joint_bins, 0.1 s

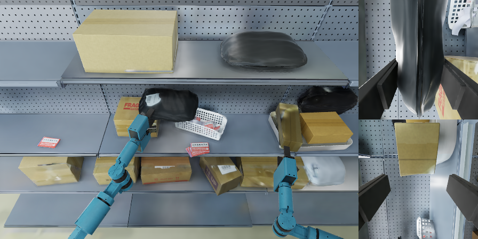R joints 133 -110 13 56 -53 -81 4, 623 -40 77, 99 -16 0, 0 1 -100, 72. L joints -96 -40 105 -103 26 7 15, 673 559 197, 97 -22 2, 2 0 -100, 44. Torso joints 385. Base. Camera 17 353 873, 69 9 -72, 13 -99 0

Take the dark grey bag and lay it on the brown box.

128 128 128 128 128 128 128 255 131 132 118 141 123 110 128 0 128 128 128 128
